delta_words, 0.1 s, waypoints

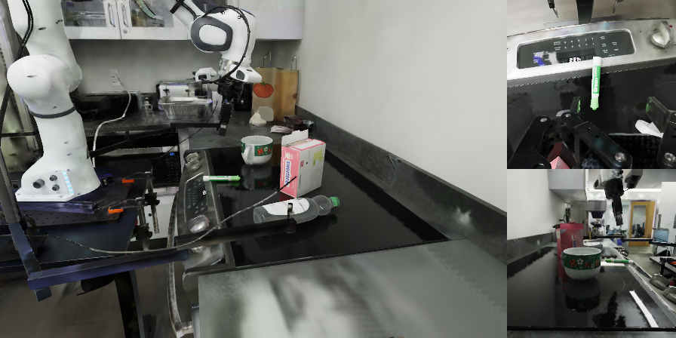R -99 252 943, -22 98 2, -6 -3 100, 78. Camera 423, 0 38 93, 100 0 0

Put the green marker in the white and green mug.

R right 50 down 70 near 13 tipnear 2 cw 1 tipleft 5
